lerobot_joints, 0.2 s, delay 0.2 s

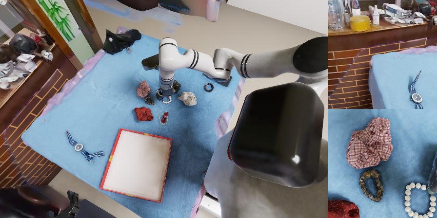R joints 47 112 -89 -81 -152 -113 243, 350 -195 87, 4 -4 -100, -57 -82 1, 28. L joints -11 -113 45 114 130 89 -151, 427 332 231, 79 -20 -57, -24 -97 1, 64. Camera 198 121 756, 18 -36 -92, -89 -46 0
{"right_j1.pos": 46.8, "right_j2.pos": 111.5, "right_j3.pos": -89.0, "right_j4.pos": -81.5, "right_j5.pos": -152.0, "right_j6.pos": -113.4, "right_j7.pos": 242.5, "right_grip.pos": 44, "left_j1.pos": -10.6, "left_j2.pos": -113.1, "left_j3.pos": 45.0, "left_j4.pos": 113.9, "left_j5.pos": 130.5, "left_j6.pos": 89.1, "left_j7.pos": -151.2, "left_grip.pos": 100}

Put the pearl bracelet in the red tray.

{"right_j1.pos": 41.1, "right_j2.pos": 111.8, "right_j3.pos": -99.7, "right_j4.pos": -83.5, "right_j5.pos": -156.3, "right_j6.pos": -103.4, "right_j7.pos": 247.6, "right_grip.pos": 42, "left_j1.pos": -10.6, "left_j2.pos": -113.1, "left_j3.pos": 45.0, "left_j4.pos": 113.9, "left_j5.pos": 130.5, "left_j6.pos": 89.1, "left_j7.pos": -151.2, "left_grip.pos": 100}
